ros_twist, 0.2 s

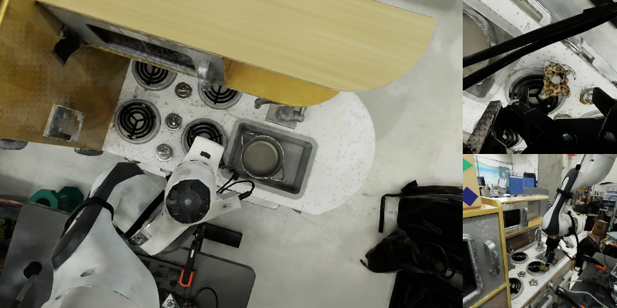R 547 -48 83, 13 12 -98, -63 77 1, 84. Camera 575 -135 887, 4 1 -100, 32 -95 0

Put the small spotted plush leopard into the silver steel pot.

twist: {linear: {x: 0.006, y: 0.008, z: -0.058}, angular: {x: -0.01, y: 0.00, z: 0.00}}
gripper: {position: 0.084}
